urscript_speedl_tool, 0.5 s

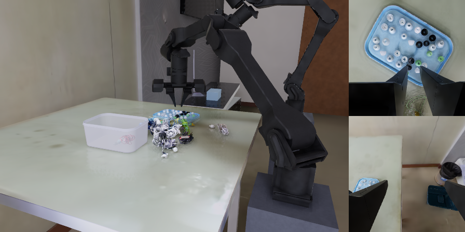R 162 -2 1143, -69 65 33, 43 0 90, 86. L 15 217 919, -1 96 27, 100 0 2, 18. Camera 280, 0 28 96, 100 0 0

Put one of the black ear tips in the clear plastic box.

speedl(in_tool([0.000, 0.000, 0.000, 0.00, 0.00, 0.00]), a=5) # right
rq_move(0) # right
speedl(in_tool([-0.013, -0.008, 0.009, -0.05, -0.01, 0.17]), a=5) # left
rq_move(200) # left
